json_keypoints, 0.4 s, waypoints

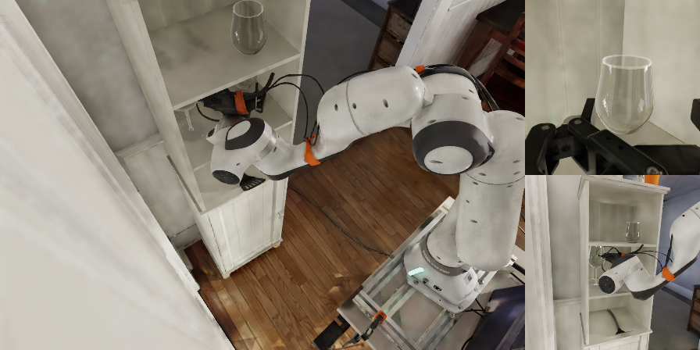R 701 173 712, 73 -69 -5, -69 -73 1, 88. Camera 79 605 1396, 41 -34 -85, -63 -77 0
{"arm": {"points": [613.7, 255.3, 718.0, 737.9, 212.3, 711.0, 663.7, 133.6, 712.2]}}

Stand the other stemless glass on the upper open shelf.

{"arm": {"points": [633.3, 259.3, 716.3, 756.0, 211.8, 712.0, 678.7, 135.7, 712.2]}}
